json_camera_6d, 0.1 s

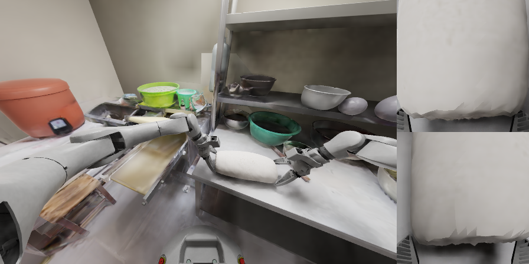R 432 237 648, -42 59 69, 21 -68 71, 120. L 106 189 715, 47 70 54, -20 68 -71, 120. Base. Camera 615, 1 -81 -58
{"right": {"position": [0.432, 0.237, 0.648], "rotation": [-0.882, -0.441, -0.164, 0.207, -0.676, 0.707], "gripper": 0.120}, "left": {"position": [0.106, 0.189, 0.715], "rotation": [0.861, -0.224, -0.457, -0.200, 0.678, -0.708], "gripper": 0.120}, "base": [0.000, 0.000, 0.000]}

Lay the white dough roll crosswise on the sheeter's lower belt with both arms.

{"right": {"position": [0.429, 0.239, 0.647], "rotation": [-0.880, -0.443, -0.169, 0.202, -0.672, 0.712], "gripper": 0.120}, "left": {"position": [0.115, 0.197, 0.703], "rotation": [0.850, -0.228, -0.474, -0.224, 0.659, -0.718], "gripper": 0.119}, "base": [0.001, 0.010, -0.020]}
